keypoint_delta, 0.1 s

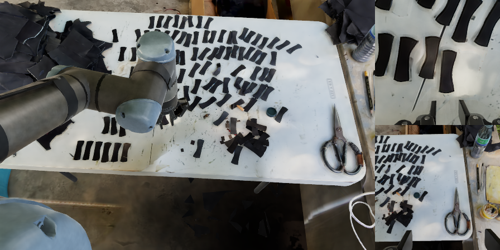R 373 340 210, 3 87 49, 100 0 -6, 88. L -62 723 357, 0 100 -4, 95 1 32, 30. Camera 753, 0 90 44, 100 0 0

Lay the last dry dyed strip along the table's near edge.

L499503503495499499504500502
